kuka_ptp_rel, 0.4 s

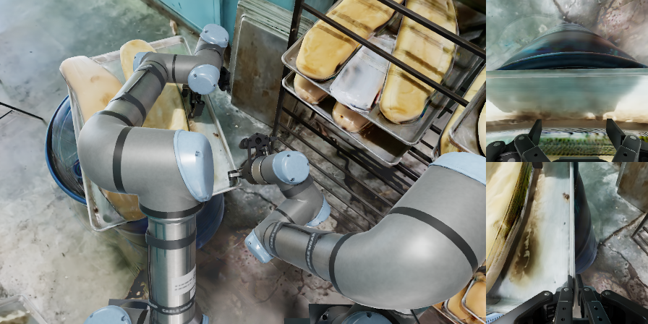R joints -45 -106 -137 3 95 29, 445 10 40, 30 41 -86, 34 -89 -31, 8. L joints -94 -133 -75 -73 111 64, 687 191 30, -14 37 -92, -94 -35 0, 88. Camera 42 -4 1005, 42 0 -91, 2 -100 1

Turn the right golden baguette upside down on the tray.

R: PTP_REL {A1 0.03, A2 -0.06, A3 -0.13, A4 -0.13, A5 0.00, A6 0.05}
R: GRIP(0.1)
L: PTP_REL {A1 -0.59, A2 0.98, A3 2.34, A4 -5.27, A5 3.39, A6 -1.49}
